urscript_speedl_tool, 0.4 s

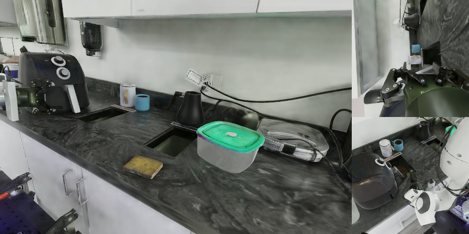R -472 218 731, 76 10 64, -9 99 -4, 88. Camera 336, 3 35 94, 100 -8 0

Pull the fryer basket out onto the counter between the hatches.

speedl(in_tool([-0.185, -0.016, -0.029, 0.20, -0.70, -0.06]), a=5)
rq_move(0)
